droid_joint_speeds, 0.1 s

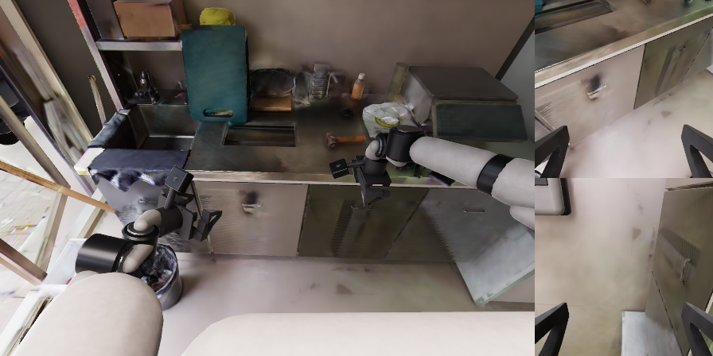R joints -41 37 -50 -81 -26 27 -72, 557 -216 106, 0 0 -100, 100 1 0, 89. L joints 35 44 22 -142 28 34 -30, 459 207 164, 71 -51 -48, -57 -82 3, 89. Torso joints 720. Base. Camera 65 63 660, 70 -1 -71, -1 -100 1

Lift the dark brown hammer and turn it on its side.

[0.00, 0.00, 0.00, 0.00, 0.00, 0.00, 0.00, 0.01, 0.00, 0.00, 0.00, 0.00, 0.00, 0.00, 0.00, 0.01, 0.000, 0.047, -0.002, 0.00]
